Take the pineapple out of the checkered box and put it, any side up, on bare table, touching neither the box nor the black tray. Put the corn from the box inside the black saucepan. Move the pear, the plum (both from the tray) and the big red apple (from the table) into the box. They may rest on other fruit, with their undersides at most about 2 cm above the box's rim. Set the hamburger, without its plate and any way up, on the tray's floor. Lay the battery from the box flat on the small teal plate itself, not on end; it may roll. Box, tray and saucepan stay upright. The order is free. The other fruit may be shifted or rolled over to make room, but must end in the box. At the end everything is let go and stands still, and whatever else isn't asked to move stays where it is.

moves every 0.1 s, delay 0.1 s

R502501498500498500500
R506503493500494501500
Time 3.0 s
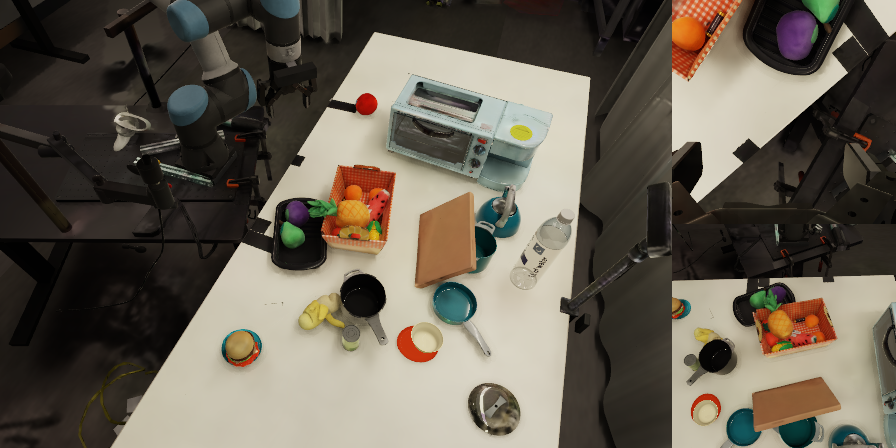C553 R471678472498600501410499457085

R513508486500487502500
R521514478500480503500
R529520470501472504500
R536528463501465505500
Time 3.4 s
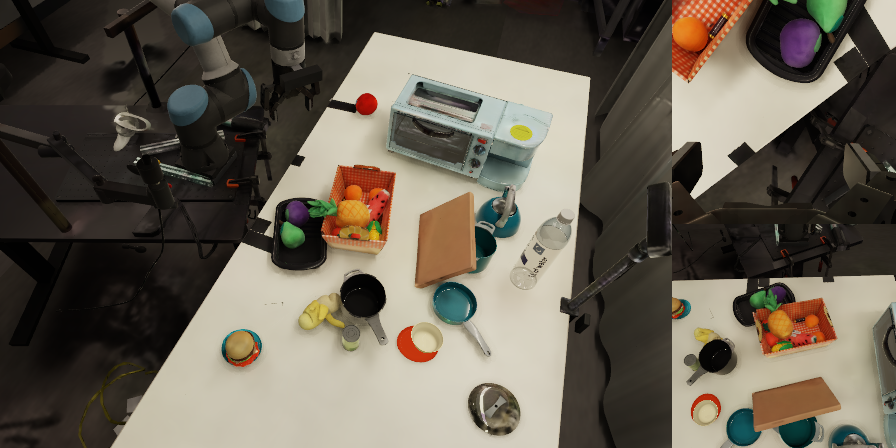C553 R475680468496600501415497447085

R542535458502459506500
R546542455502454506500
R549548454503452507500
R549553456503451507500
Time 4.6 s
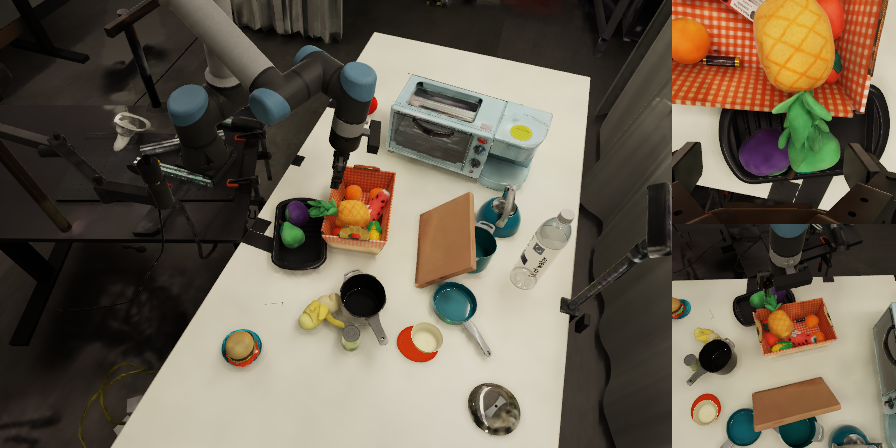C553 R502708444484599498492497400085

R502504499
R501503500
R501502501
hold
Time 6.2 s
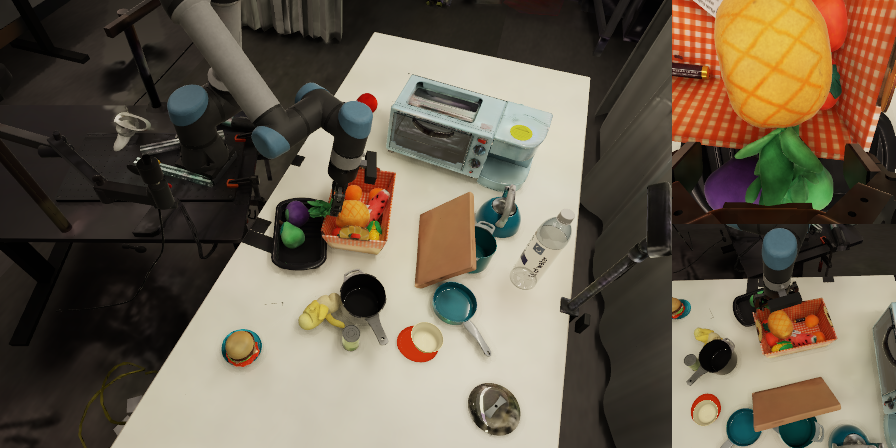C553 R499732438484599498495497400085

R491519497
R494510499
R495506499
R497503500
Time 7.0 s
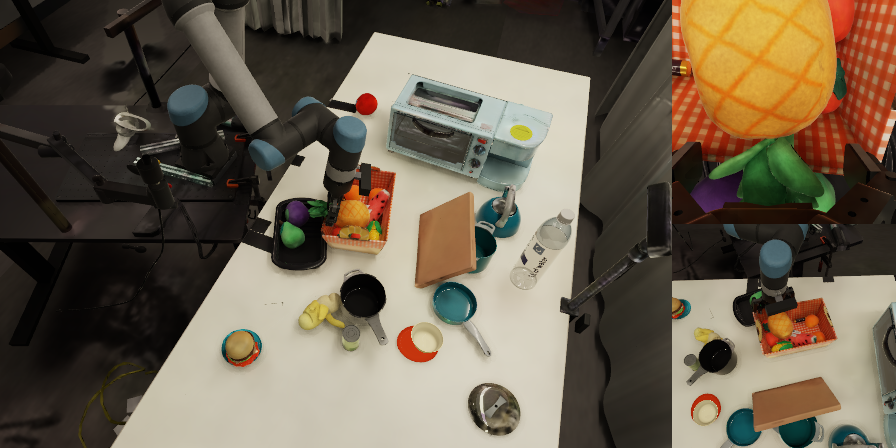C553 R497737437483599498495497400085

hold
R501499500500500500460
R501498500500500500460
R501498499500500500460
R501498499
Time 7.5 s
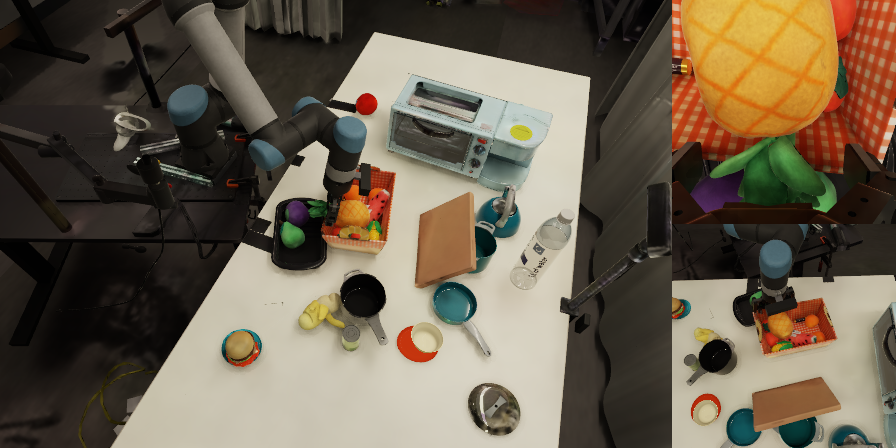C553 R497737437483599498495497400073

R501499499500500500460
R501499499499500500460
R501498500499500500460
R501498500499500500460
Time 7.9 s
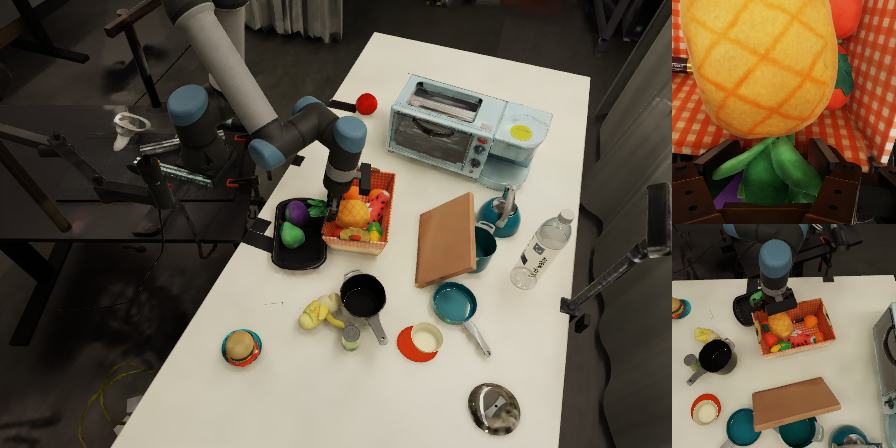C553 R497737437483598498495497400036

R501498500500500500464
R501498500500500500478
R501498500500500500492
R501499500500500499495
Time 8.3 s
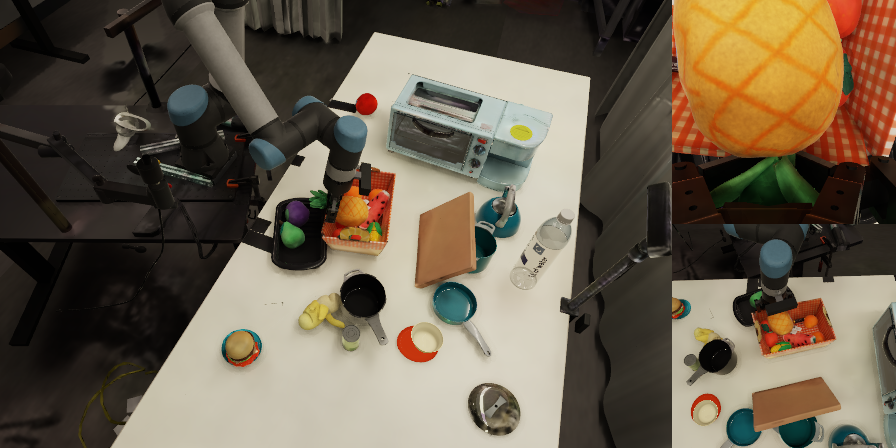C553 R497736437482598498495497400001

hold
hold
hold
hold
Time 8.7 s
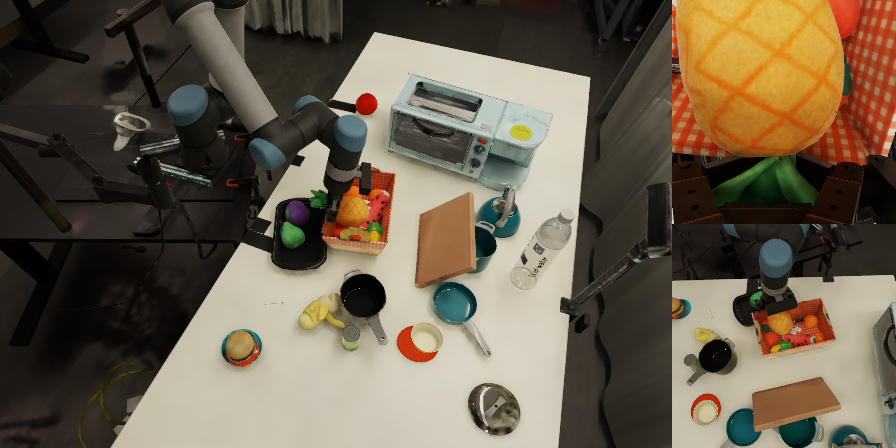C553 R497736437483599498495497400000

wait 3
R503480501
R507460502
R509442510
R511430517
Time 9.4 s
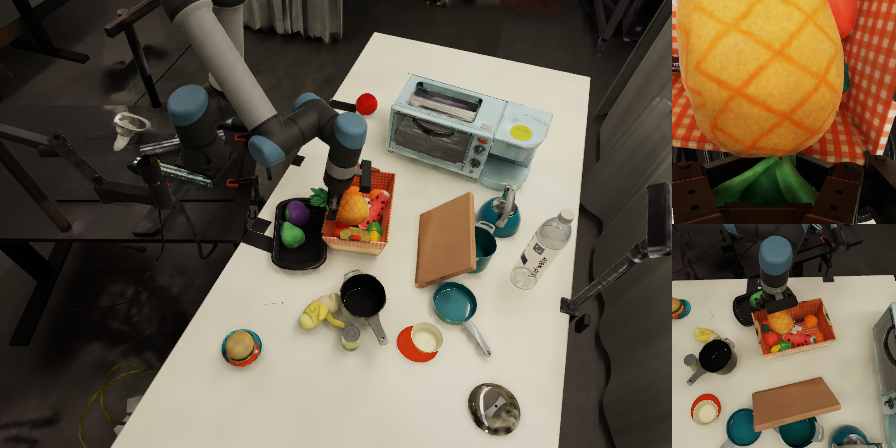C553 R498731437483599498495497400000

R509428530
R508429541
R506431549
R505433553
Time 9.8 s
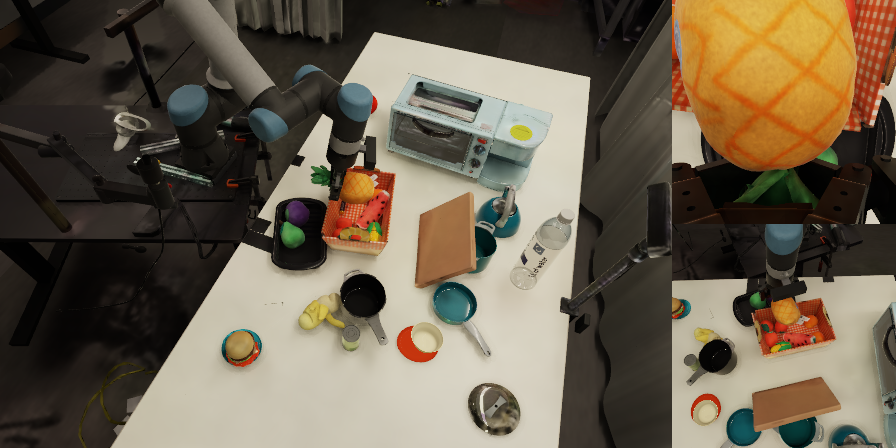C553 R499714445483599498495497400002

R505433556
R504434557
R503449544
R502464530
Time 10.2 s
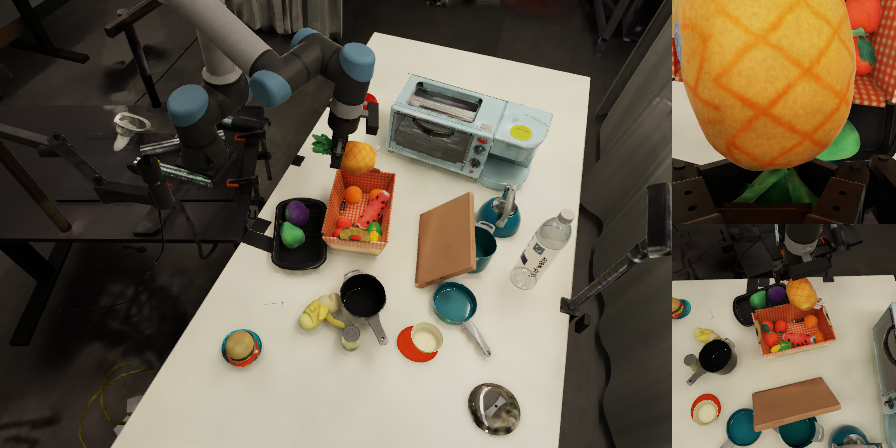C553 R500699458483599498495497400000

R502479517
R502488509
R502494504
hold
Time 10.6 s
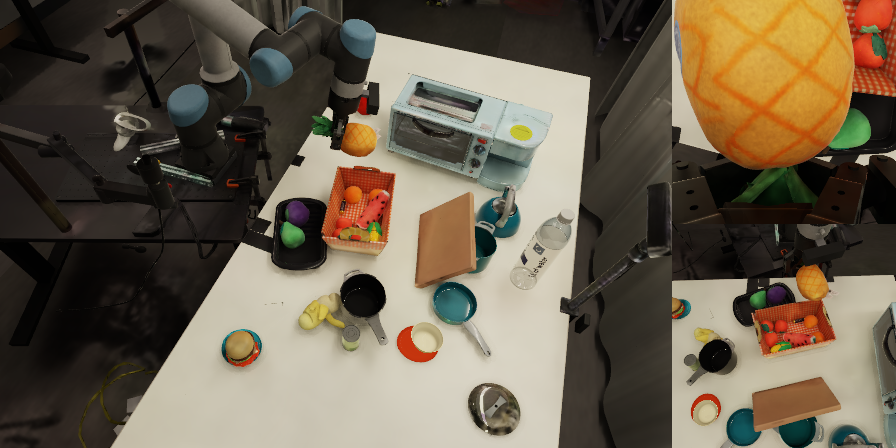C553 R500693462483599498495497400000

R501502498
R500504496
R500504496
R500504497
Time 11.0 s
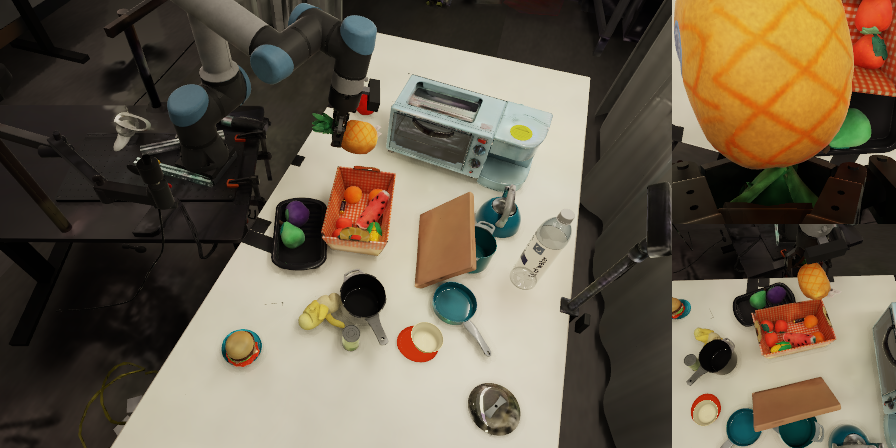C553 R501693463484599498495497400000

R499504497
R499504499
R499503500
R499502500
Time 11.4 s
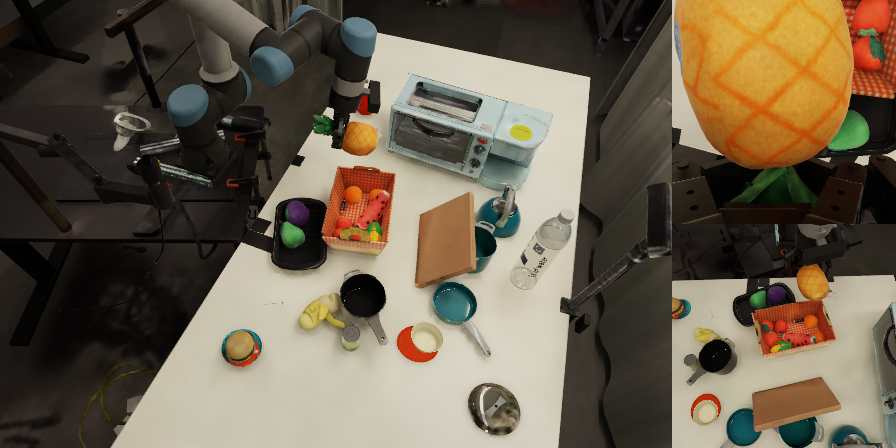C553 R501694462484599498495497400000

hold
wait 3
R504506509
R516525533
R529552569
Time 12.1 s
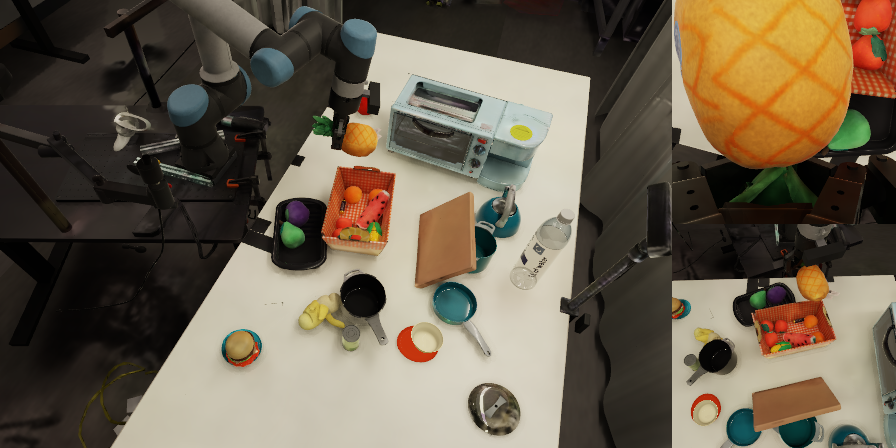C553 R501695463483599498495497400000

R537580611
R531570599
R523585627
R513564597
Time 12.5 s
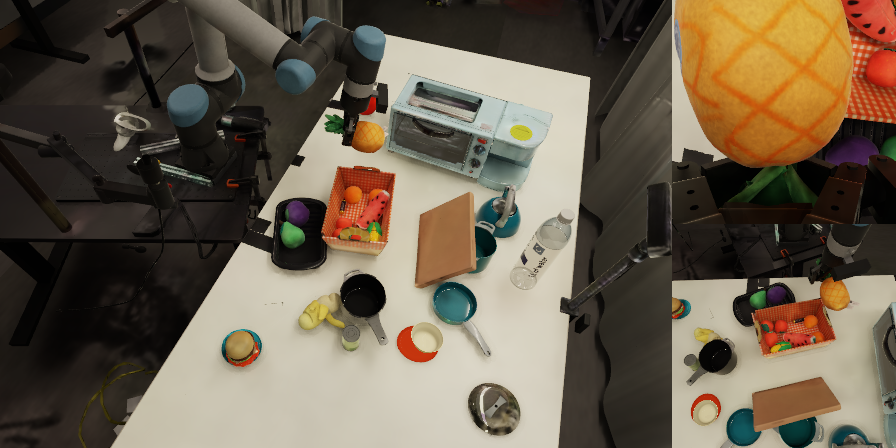C553 R509711485483599498495497400000

R501576619
R497557591
R485566607
R476565608
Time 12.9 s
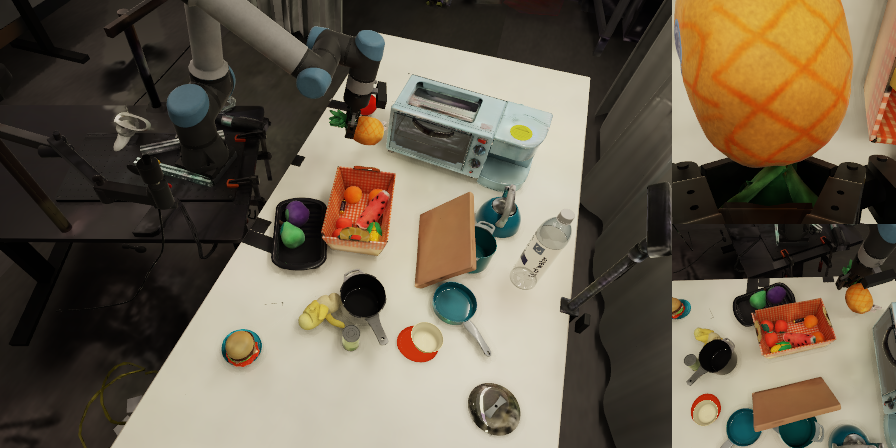C553 R510728510483599498495497400000

R478551586
R478542570
R484526545
R490516527
